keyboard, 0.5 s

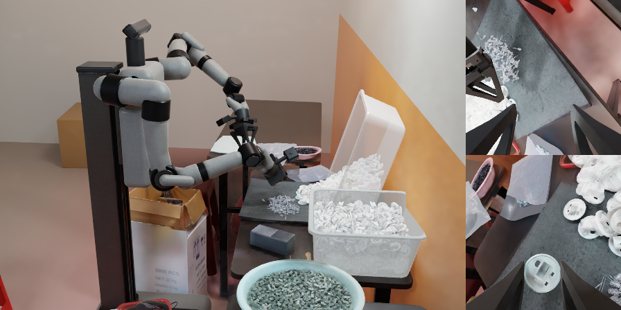R 177 744 1826, 48 52 70, 44 55 -71, 31. L 49 664 1931, 12 83 -55, -55 52 66, 50. Camera 830, 0 34 94, 100 0 0

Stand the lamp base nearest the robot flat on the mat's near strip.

R> a18 r15 s4 i21 e1 j3 x5 L> d13 f8 s7 k15 q12 j7 x16
